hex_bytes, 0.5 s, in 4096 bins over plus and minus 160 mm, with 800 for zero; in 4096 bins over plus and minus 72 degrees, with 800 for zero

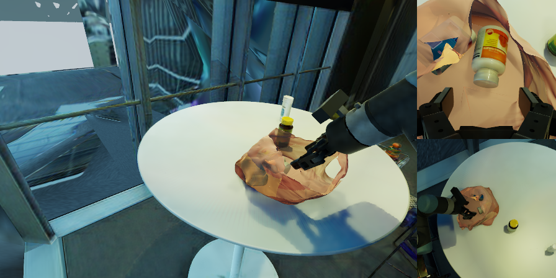R 248 288 426, -28 80 54, 71 -21 67, 67. Camera 393, 1 50 87, 100 -2 0

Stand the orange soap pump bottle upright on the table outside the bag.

81F7FEADC77B9438A436D
